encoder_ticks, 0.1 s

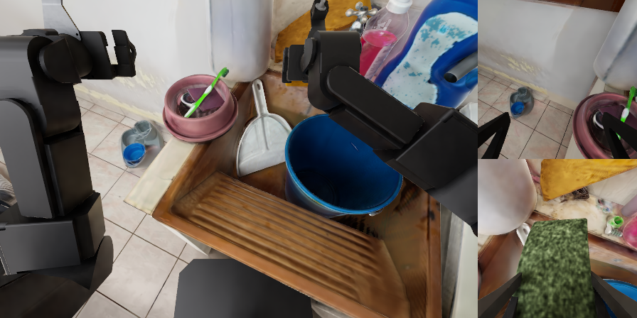R joints -45 22 56 -100 -23 -56 78, 644 -126 410, 68 -1 -73, -1 -100 1, 66. L joints 20 -15 3 121 14 5 -78, 583 272 500, 88 0 -48, 0 -100 -1, 100. Torso joints 14. Base. Camera 216 24 742, 49 0 -87, 0 -100 0
1534,2299,2684,912,1783,1415,2939,66,2273,1872,2079,3419,2212,2108,1156,100,14,0,0,2048

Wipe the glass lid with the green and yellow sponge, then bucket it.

1528,2299,2685,912,1783,1415,2939,38,2273,1872,2079,3419,2212,2108,1156,99,14,0,0,2048
